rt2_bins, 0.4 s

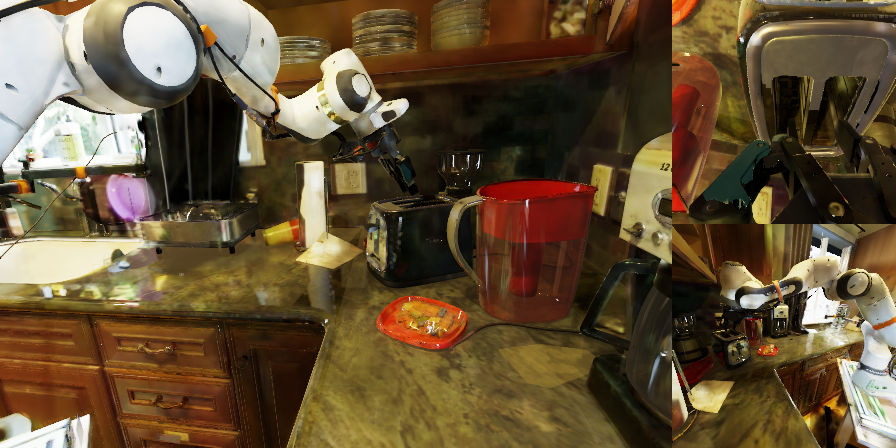R 821 203 225, 46 -18 -87, 34 94 -2, 44. Camera 233 -397 372, 51 82 -27, 84 -54 -5

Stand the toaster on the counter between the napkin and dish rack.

0 138 124 110 128 128 127 137
